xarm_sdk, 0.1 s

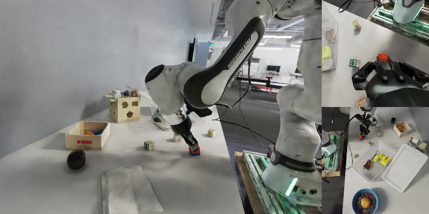R 356 51 38, -39 -40 -83, -57 81 -12, 34. Camera 357 616 358, 23 -93 -29, -96 -27 8
arm.set_servo_cartesian([356.0, 51.4, 37.6, -171.6, -33.3, -149.6])
arm.set_gripper_position(328)

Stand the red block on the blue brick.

arm.set_servo_cartesian([356.2, 50.4, 39.6, -171.8, -33.3, -149.2])
arm.set_gripper_position(1)
